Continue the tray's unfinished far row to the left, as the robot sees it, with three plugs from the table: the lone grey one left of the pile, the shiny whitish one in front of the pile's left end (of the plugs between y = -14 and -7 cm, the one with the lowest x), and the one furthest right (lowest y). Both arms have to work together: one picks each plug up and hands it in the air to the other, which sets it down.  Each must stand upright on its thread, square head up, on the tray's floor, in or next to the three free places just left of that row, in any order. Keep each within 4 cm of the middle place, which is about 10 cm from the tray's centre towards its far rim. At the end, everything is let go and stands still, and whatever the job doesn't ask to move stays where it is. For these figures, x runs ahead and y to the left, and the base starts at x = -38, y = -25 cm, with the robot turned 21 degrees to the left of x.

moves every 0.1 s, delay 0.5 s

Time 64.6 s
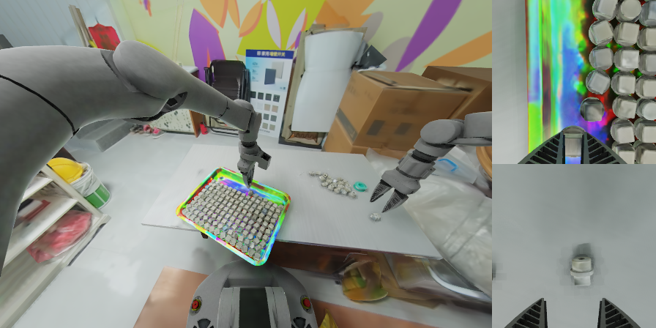C541 R642642343496599490527492404047e628521278 L503645380502600503450504413015e465509318 E500542

R505505498499499497500
R505505498499498497500
R505505498
R503504498
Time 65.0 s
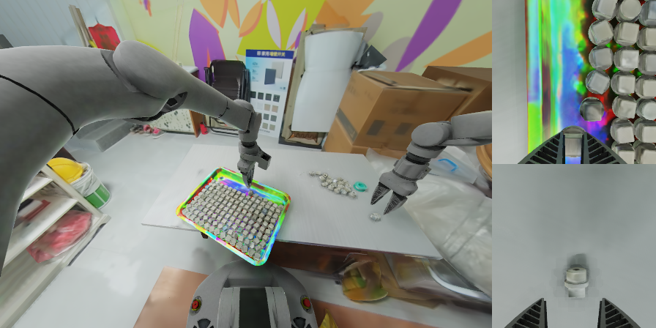C541 R644644342500599489529489405047e627520280 L503645380501600503450504413015e465509318 E500542

R503502499
R502502500
R502501500
hold
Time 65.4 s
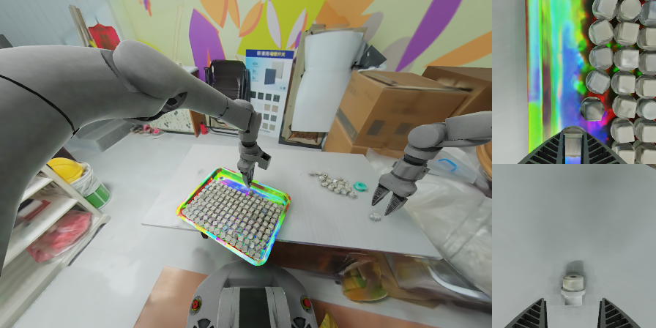C541 R645645342503599487530487405047e626520281 L503645380501600503450504413015e465509318 E500542

hold
hold
hold
hold
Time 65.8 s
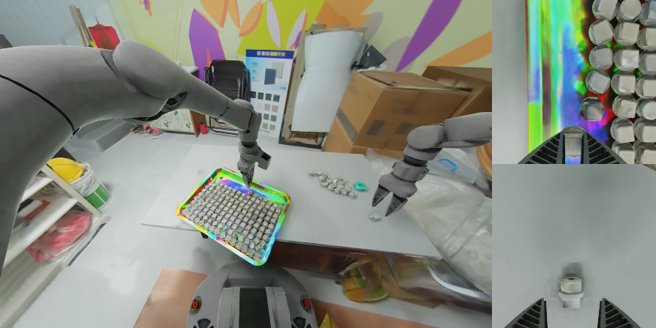C541 R645646341504599487530487406047e626520281 L503645380501600503450504413015e465509318 E500542

R502502500 L500502500
R503504500 L500504501
R503505500 L500505500
R501504502 L500506499
R499504502 L500506499
R498504502500500501500 L501506499
R497504502 L502506499
R497505502 L502506499
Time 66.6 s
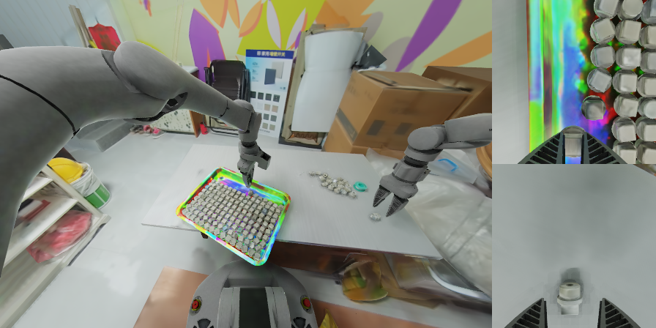C541 R647647341505599487529486405047e626521281 L503645380501600504451504413015e465509318 E500542

R497505503500501501500 L501506499
R497504503 L502505498
R497505501 L502505498
R497505501 L502505498
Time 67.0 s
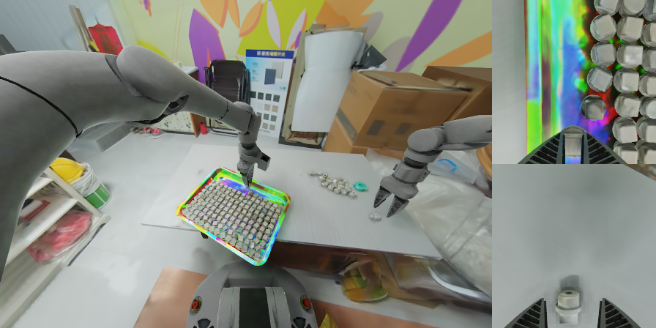C541 R649648342505599487529486405047e626523282 L503647380501600504451504413015e465511318 E500542

R496505502 L502505499
R496506502 L502505499
R495506501 L502506498
R495504501 L502505497
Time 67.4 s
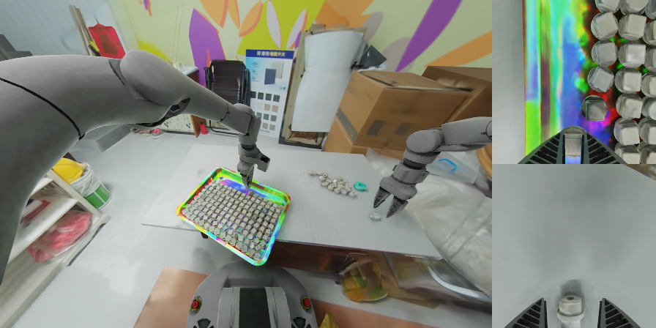C541 R650650342505599487528486405047e625524283 L503649380501600504451504413015e466512318 E500542

R495503502 L502504498
R495504502 L502505498
R495505501 L502506498
R495505501 L502505498
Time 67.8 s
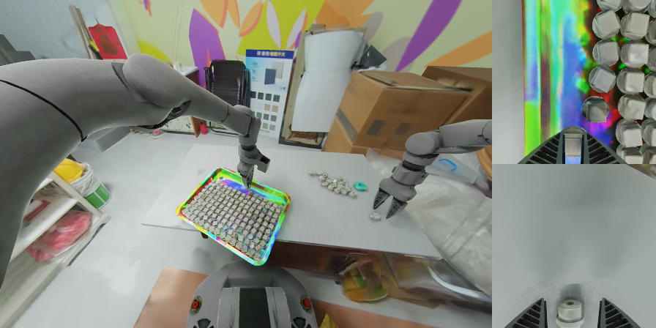C541 R650653342505599487529486405047e625526284 L503650381501600504451504413015e466513318 E500542

R495505502 L502505499
R495504502 L502505499
R495503501 L501505498
R494501502 L501504498
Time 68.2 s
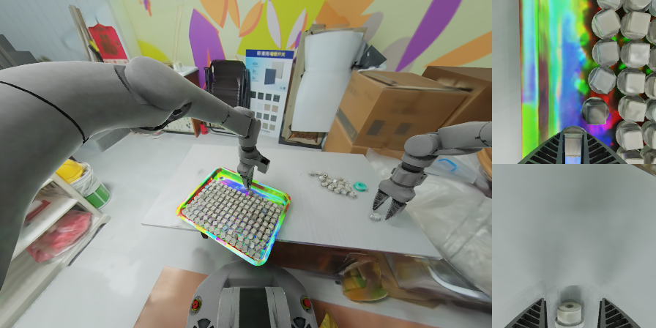C541 R650654341505599487529486405047e624526284 L503651380501600504451504413015e466514318 E500542

R494500502 L502504498
R494500502 L502504498
R500500500500500500500 L500500500
R500500500
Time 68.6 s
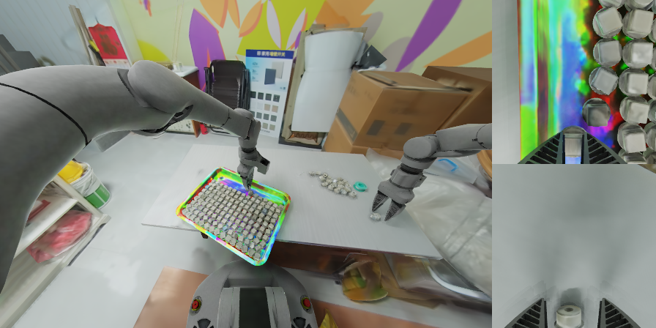C541 R650655341505599487529486405047e624527285 L503652381501600504451504413015e467515318 E500542

hold
hold
hold
hold
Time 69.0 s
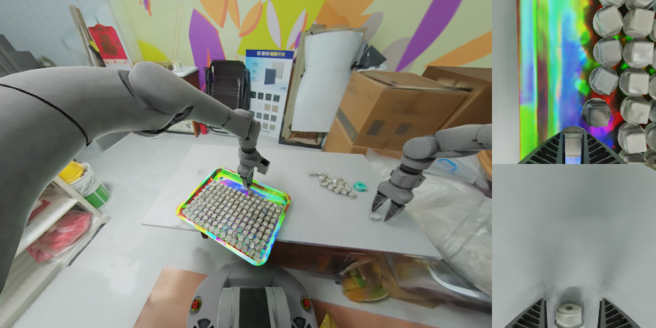C541 R650655341505599487529486405047e624527285 L503652381501600504451504413015e467515318 E500542

hold
hold
R500503499 L500501499500499500514
R500505500 L500500500500499500510
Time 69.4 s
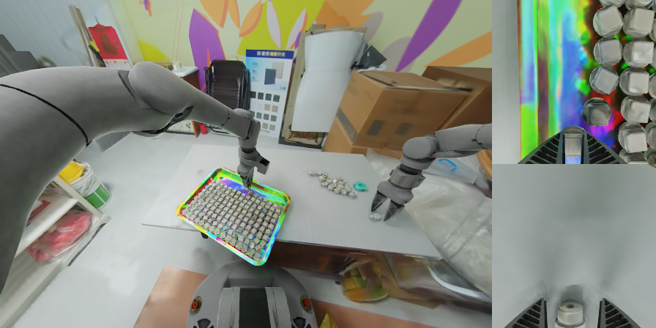C541 R649655341505599487529486405047e624527285 L503652381501600504451504413015e466515318 E500542

R499506499 L500500500500500500506
R499506500500500501500 L501499500
R498505501500501501492 L501493500
R496505500500501501492 L500487500
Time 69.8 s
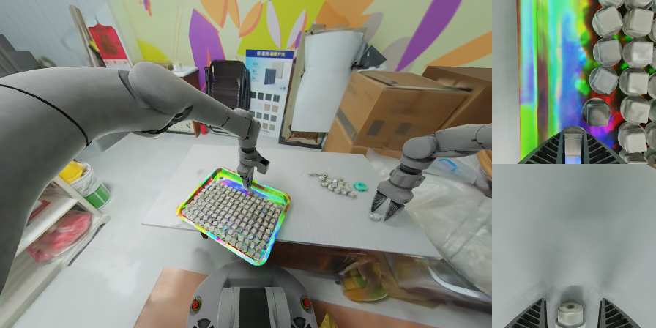C541 R650656342505599487529486405047e624528285 L503652381501600503451504413018e466515318 E500542

R496503500500500501492 L501477501
R497502501 L501469501
R497502501 L501471502
R496501502 L500477503501501498500
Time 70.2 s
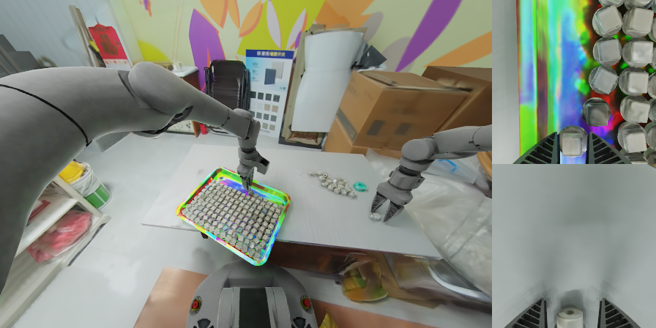C541 R650658341505599487528486405044e624529285 L503652381501600503450504413024e466514318 E500542

R496501502500500501479 L499481502501502497500e484485501
R496501502500500501479 L500481501500503496500
R497501500500500501492 L498482501500502497500
R498500500500500501493 L497481502500502497500
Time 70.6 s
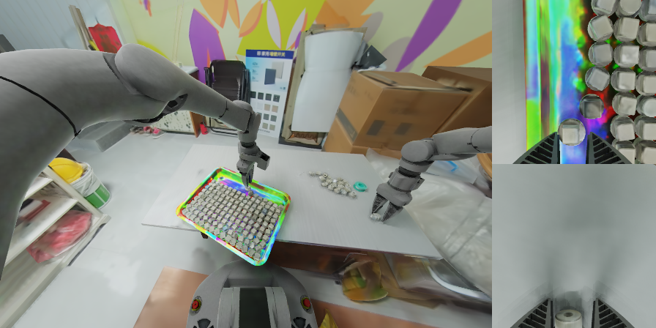C541 R650659341505599486528486405036e624529285 L502643380501600503450503413024e464508318 E500542

R498495500500500501493 L496480502501503497500
R498490501500500500493 L495480502501503497500
R492478503503504506490 L495481502500503496500
R489469505505508512490 L493482502500503497500
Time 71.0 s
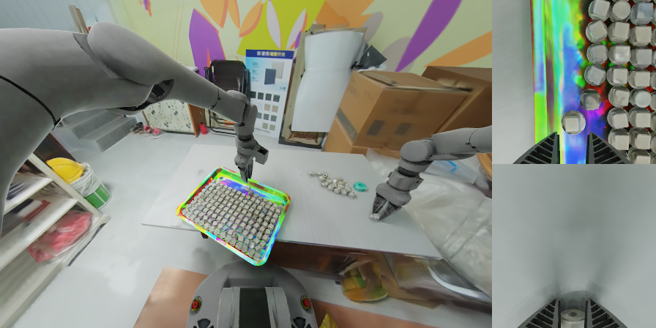C541 R650659341505599487528486405022e624529286 L501637380505600503448505415024e458503318 E500542

R492477504504506510490 L495488501
R487482505504505508490 L496489501501501498505
R476481507504506510490 L495488501500502498505
R473479509505507510490 L494487502
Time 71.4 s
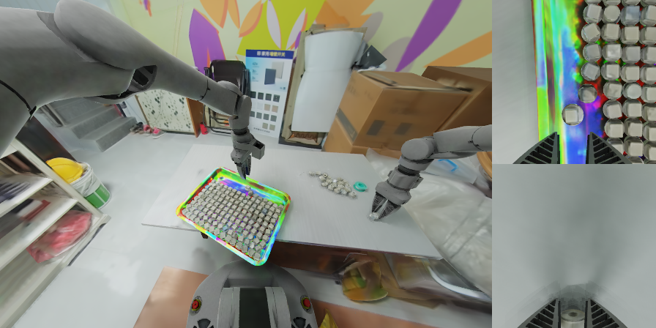C541 R647653342498599489526490404022e625528283 L499629381510599503445508417024e453498317 E500542

R472482509504506509490 L494488502501502498500
R469484509504506509490 L494488502e484495498
R468486508504506508490 L494488501500502498500
R467487508503506508490 L494489500500501498500
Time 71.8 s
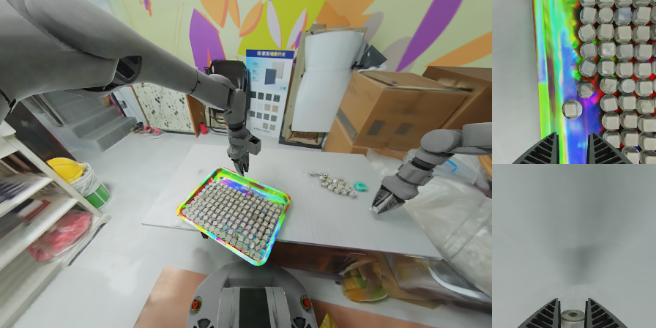C541 R639645345484599495519498402022e627526278 L497625381512599502444509418027e448495316 E500542

R466487511504505508490 L494490500500502497500
R466489509503505507490 L495488501500502497500
R466490510503505507490 L494489502
R465490511504505507490 L493489502500502499500
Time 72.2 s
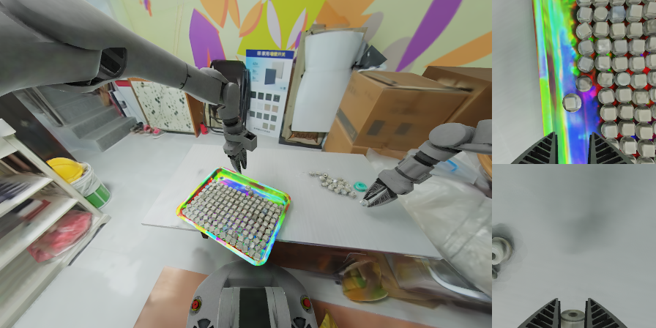C541 R628640347474596501512504401022e629524273 L495621381514599503442511419028e444493316 E500542

R466492509503505507490 L493488502501502498500
R465492510503505507490 L493489502
R465493510503504506490 L494489502501502498500
R465493509503504506490 L494490502500502498500
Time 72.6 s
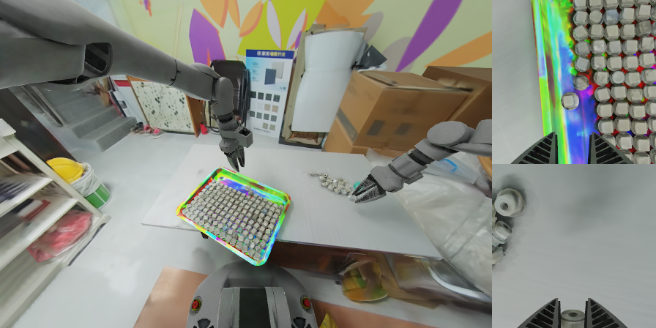C541 R612636352463592508504510401022e631524268 L492618381518598501441512420028e439492315 E500542

R465493509503504506490 L493490501500502498505
R464495508502504506490 L493490502500502498505
R465495508502504506490 L493491502500502498500
R465496508502504506490 L494492502501502498500
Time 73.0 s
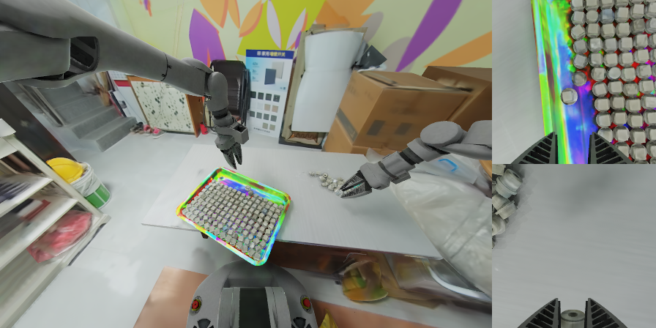C541 R598633355455588514497515401022e631524265 L490614381520598501440514421028e436491314 E500542

R464495509503504506490 L495492502501502498500
R464496509502504506490 L495492501500502498500
R465497508502504506490 L494493501500501498500
R465498507502504505490 L495493502501501498500
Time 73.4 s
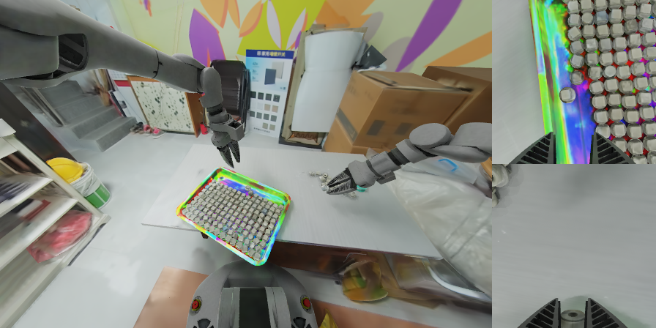C541 R585631358450584519492517402022e632525263 L487612381522597500438514423031e434490313 E500542

R465498507502504505490 L496494501501502498500
R464498507502503506490 L497494501500502498500
R464499506501503506490 L496495501500502498500
R464500505501503506490 L497496501500502497500
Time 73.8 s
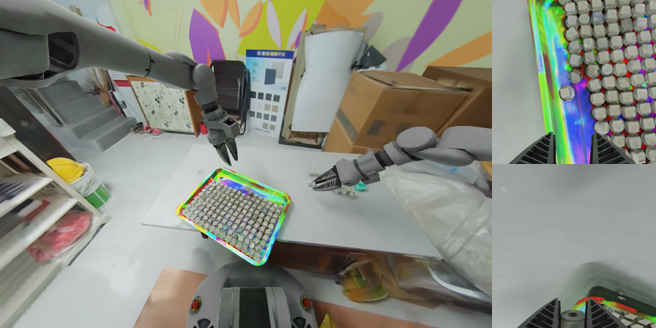C541 R571628362444579525485520403022e632525264 L485610381525597500437516424031e431490312 E500542

R464500506502503505490 L498497500500502497500e501499500
R464501506502503505490 L498498501e502498500
R464501505501503505490 L500495502501502498500
R464502505501503506490 L501496502501502497500
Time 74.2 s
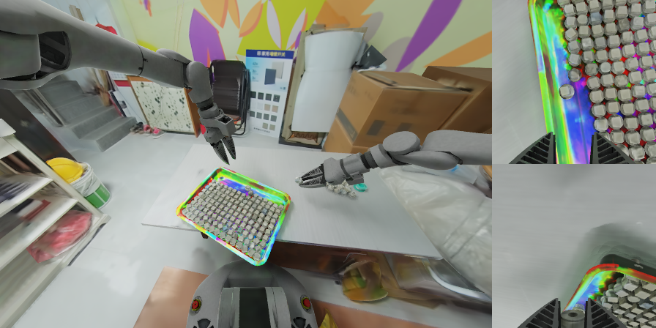C541 R556626366439573531478522405022e631525266 L483608382527596500436518425031e429490312 E500542

R463502505502503506490 L499498501501502498500
R463502504502503506490 L500500501500502498500
R462501504502503506490 L501500501500502498500
R462501505502503506490 L501502500500502498500
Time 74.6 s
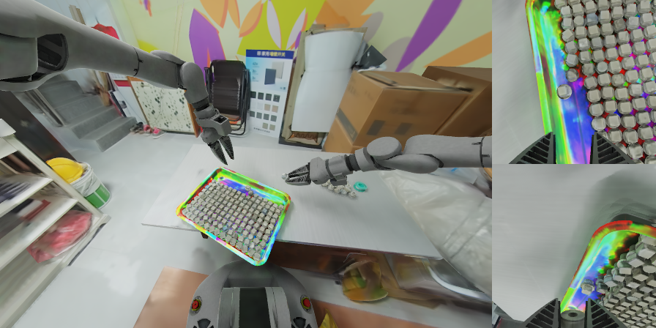C541 R541625370435566537471523407022e630526272 L481607382530595499435520427031e428491312 E500542

R462501504502503507490 L502502500500502498500
R462502504502503507490 L502503501500502497500
R461503503501504507490 L503504501500502497500
R461502503501504507490 L503505500e504503503
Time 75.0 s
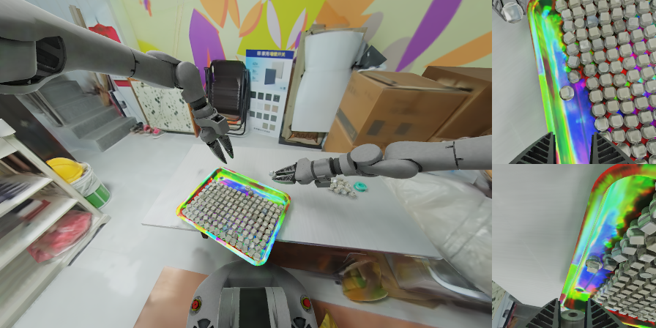C541 R528624374432559543464524410022e628527277 L481608382532595498434521428031e427492312 E500542

R461502503502503507490 L503503500e505500501
R462503504503504508490e486525515 L503499501
R466504504502504507490e487526512 L503496502
R479508498500502504504 L502497501
